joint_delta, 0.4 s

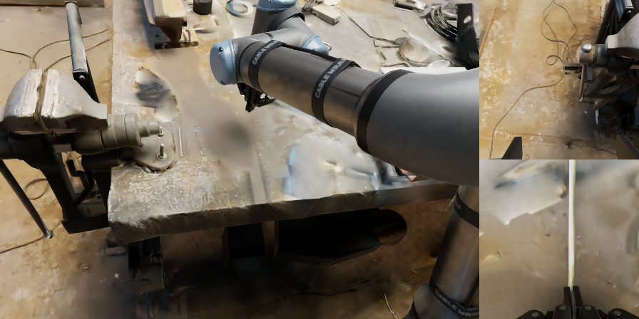R joints -79 -117 -90 -63 90 71, 661 -320 63, 1 0 -100, -87 -50 -1, 5. L joints -43 -53 -111 -85 70 41, 374 379 375, 48 1 -88, 2 -100 0, 88. Camera 75 -2 712, 52 -29 -80, -30 -94 15

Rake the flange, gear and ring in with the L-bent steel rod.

R425342764402500183495
